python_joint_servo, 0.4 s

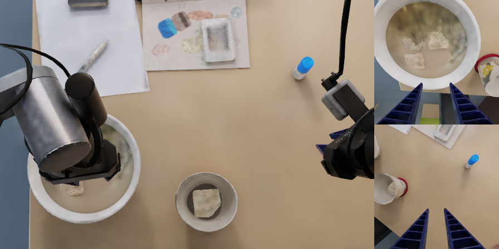R joints -21 -70 6 -120 -80 83 -86, 350 -269 212, 25 32 -91, 57 -81 -13, 29. L joints -74 51 -68 -98 89 88 20, 313 123 151, -17 -1 -99, 10 -99 0, 50. Camera 250 -37 1031, 17 -1 -99, -5 -100 0
right.servo_j([-0.358, -1.214, 0.100, -2.090, -1.395, 1.453, -1.507])
right.gripper.move(0.029)
left.servo_j([-1.288, 0.882, -1.186, -1.708, 1.551, 1.528, 0.347])
left.gripper.move(0.050)

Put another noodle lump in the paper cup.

right.gripper.move(0.030)
left.servo_j([-1.262, 0.962, -1.171, -1.705, 1.568, 1.522, 0.431])
